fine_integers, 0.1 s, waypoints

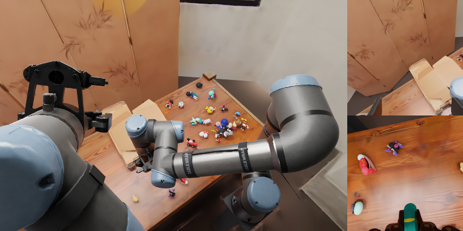R 352 6 146, -12 -5 -99, 12 99 -7, 16. L 351 152 664, 72 -14 -68, -42 -86 -28, 87. Camera 19 110 1033, 48 -30 -83, -53 -85 0
35185,602,14635,-1909,-30204,901,1647,35054,15183,66423,-26946,7901,-12214,8742

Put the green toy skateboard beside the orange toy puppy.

29340,7260,14135,-878,-30888,484,26,35094,15107,66507,-26949,7859,-12227,8750
